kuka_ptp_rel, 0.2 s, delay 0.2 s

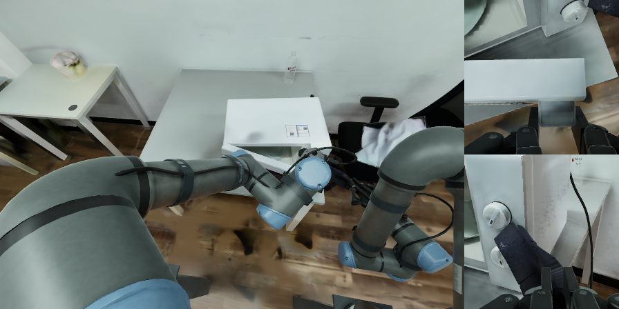R joints -90 -152 -145 98 114 -10, 461 -356 185, 86 41 -31, 43 -90 1, 12. L joints -131 -112 -113 -25 99 -24, 408 -145 229, 36 -10 -93, -28 -96 0, 28. Camera 68 3 919, 53 15 -83, 16 -98 -8

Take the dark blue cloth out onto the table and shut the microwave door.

R: GRIP(0.3)
L: PTP_REL {A1 0.15, A2 -1.23, A3 2.13, A4 -1.28, A5 0.58, A6 -1.82}
L: GRIP(0.0)
